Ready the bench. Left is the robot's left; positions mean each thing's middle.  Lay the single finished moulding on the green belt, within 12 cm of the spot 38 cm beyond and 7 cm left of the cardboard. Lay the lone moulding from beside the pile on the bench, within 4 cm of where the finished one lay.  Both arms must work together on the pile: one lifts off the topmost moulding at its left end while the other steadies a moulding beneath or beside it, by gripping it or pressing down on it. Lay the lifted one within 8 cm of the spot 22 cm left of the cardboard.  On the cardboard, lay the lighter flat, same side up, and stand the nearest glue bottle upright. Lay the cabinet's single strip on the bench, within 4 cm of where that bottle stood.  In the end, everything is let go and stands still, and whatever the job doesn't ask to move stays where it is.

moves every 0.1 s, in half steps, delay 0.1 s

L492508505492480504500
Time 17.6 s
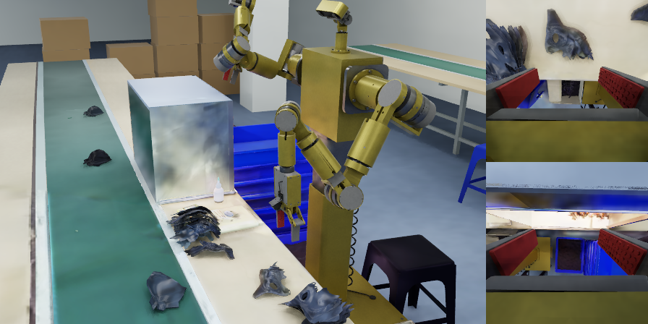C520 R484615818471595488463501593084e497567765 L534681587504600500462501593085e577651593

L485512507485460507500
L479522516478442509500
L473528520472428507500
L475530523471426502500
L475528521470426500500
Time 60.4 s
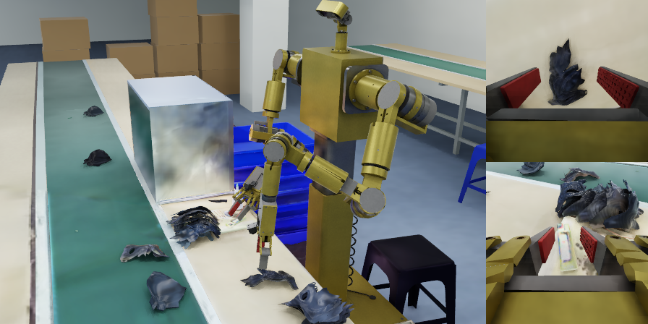C520 R493705672441561447433499574039e537667791 L513702586490599501494498600082e588648578

R479436494504498495500 L426480586511486510500
R455464490505496493521 L421478595510486512484
R436496487509494488521 L420478596510484514484
R443516494510496491516e497490478 L420480596510486514488
R459522496507498494500e521500484 L421480595509486512500
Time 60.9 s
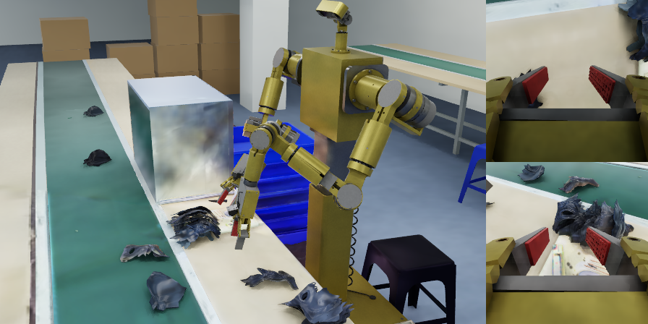C520 R484695669448568448430500571056e531663785 L495697607480598507481489598063e577649589

R485528501 L423480595509486512500
R494518500 L420480596508486514500
R498508499 L421484593508486514500
Re536506494 L420488590507488515500
Re541508492 L422504580506490513500
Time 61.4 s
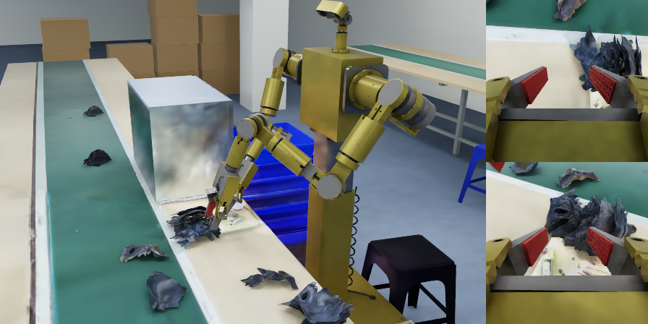C520 R478700669450570450429499571059e534663783 L472692634465593511468477592064e565648606

R504504501 L419518570505490510500
L442530536502494507500
L464534512
Re523502496 L481526499e492486480
Re523502496 L488516498e495486473
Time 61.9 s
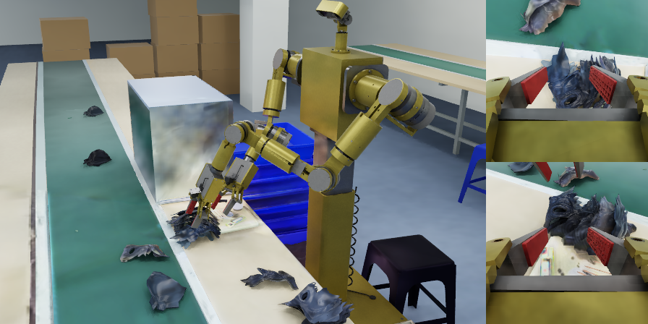C520 R478700670450571450429499571059e538663782 L456698646458590511465473590064e560647615

L495506492
hold
hold
hold
hold
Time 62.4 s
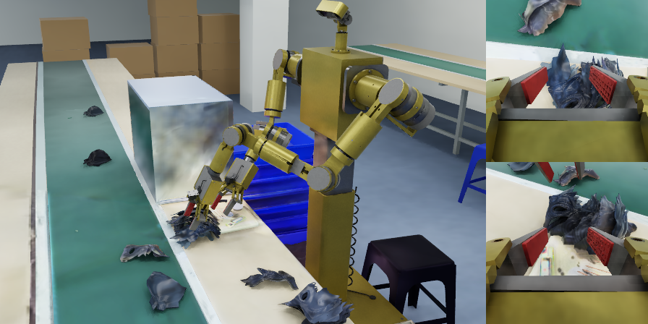C520 R479701670450571450429499571059e540664782 L455699645458590511465473590064e560645612

hold
hold
hold
R492512493500500500460 L483528489502498501500
R481524487500500500460 L465556479
R486528493500500500460 L470558478
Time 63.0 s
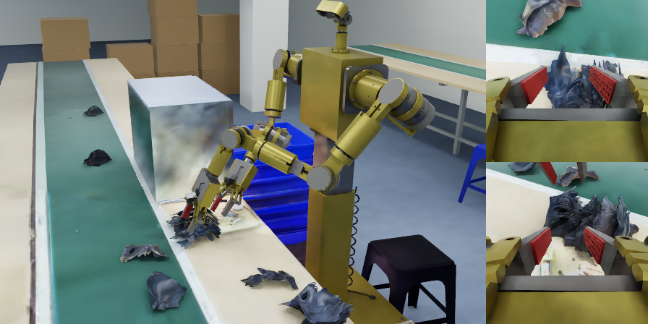C520 R478702668450570450429499570040e541664781 L452703644457590511465472589064e559644612

R492530497500500500470 L472548483
R499526502500500500490 L483532489e488482491
R503520503 L491518495e490484486
R503516503 L494508493
R501514503
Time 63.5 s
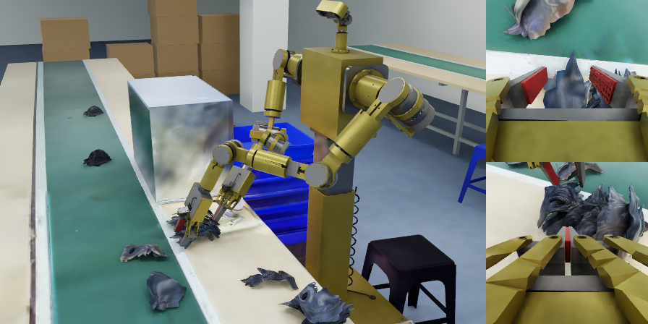C520 R476708668450570450429500571000e540664782 L446712641457590511465472589064e557642611

R501508503e513502498 L500498500500500500460
R501504503e513502498 L500500500500500500460
R504504501 L500500500500500500460
L500500500500500500463
L500500500500500500463
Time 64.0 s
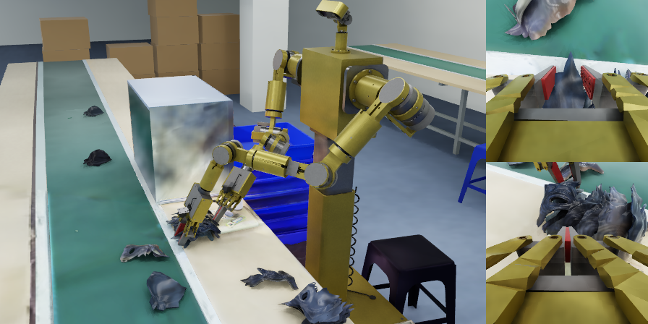C520 R476708667449569449429499570000e542664782 L446713640457590511464472589038e557641611

L500500500500500500463
hold
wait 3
L511484483
L520470463498500499490
L547464453492502499490
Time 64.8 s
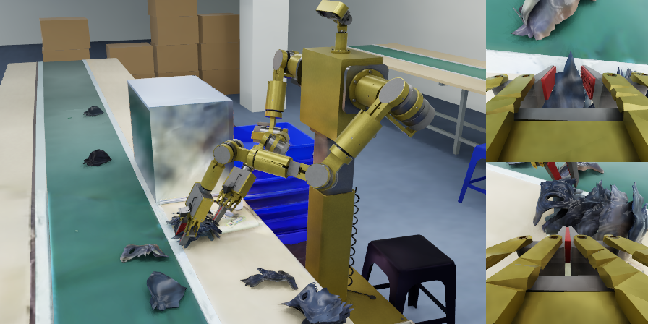C520 R476708667449570449429500570000e542664782 L448711638457590511464472589038e559642609

L573462452488504498490
L598480465484506498490
L609492480479508499490
L616502491477508498490
L615506493479508499490
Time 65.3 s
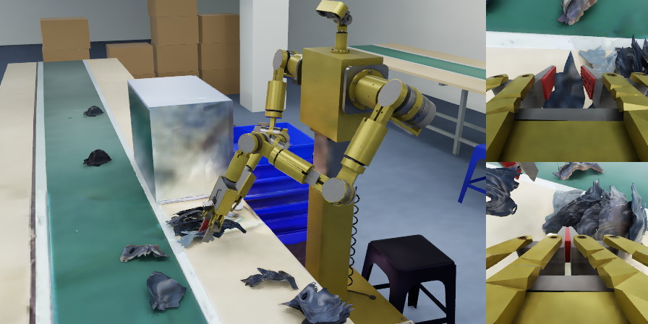C520 R476708667449570449429500570000e542664782 L471704629459591499468487594038e571650599

L599524496484506498490
L582538496485504499490e562548510
L550544497490504498490e551546523
L525546503
L510532502
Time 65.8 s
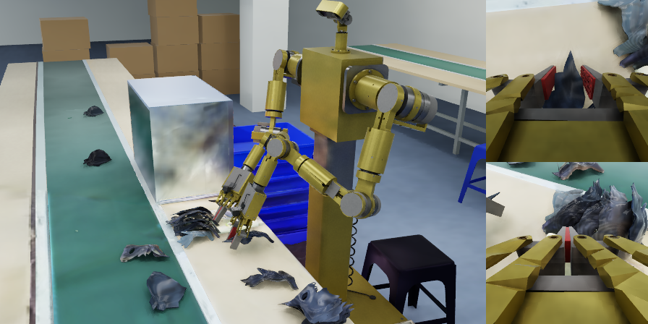C520 R476708667449570449429500570000e542664782 L491711628459591489473499596038e584660598

L504522499e518518520
L502510501500500500530e512516519
L503504503500500500530
L500500500500500500529
L498500499500500500511
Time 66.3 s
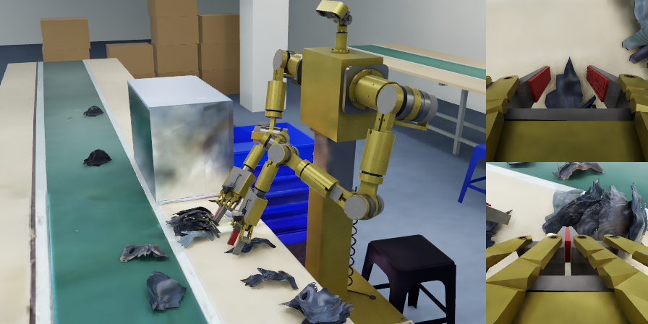C520 R476708667449570449429500570000e542664782 L492715627460591489473500596056e588663601

hold
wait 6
R507472509 L500472500
R517444517 L500446500
R518442515500500500540 L497442503
R516450514500500500540 L497450501e484500522
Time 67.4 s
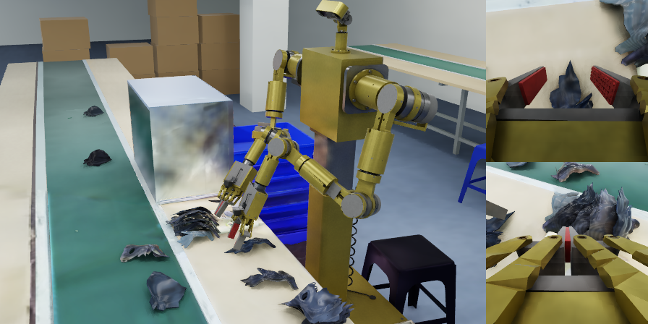C520 R478703671450571451430500571003e543665783 L492708627460591488473500596067e585662601

R512464509497500501540 L497464501e490504526
R507478505497498501528e488500504 L499478502
R501490503500498500514e487498502 L500490500
R498494499500500500507
hold
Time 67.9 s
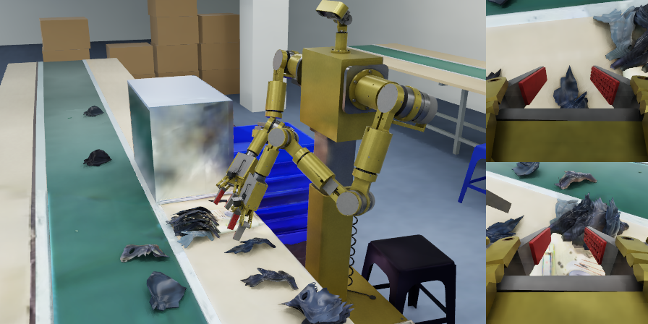C520 R481696673450570450429500571051e542665783 L492701627460591489473500596067e582661604

hold
hold
hold
hold
hold
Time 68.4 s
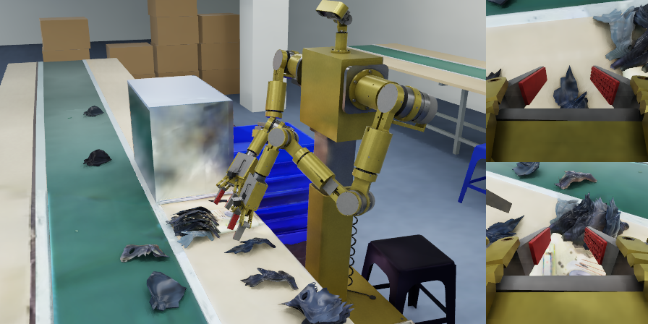C520 R481696673450571450429500571052e542665783 L492701627460591489473500596067e582661604

hold
hold
hold
hold
hold
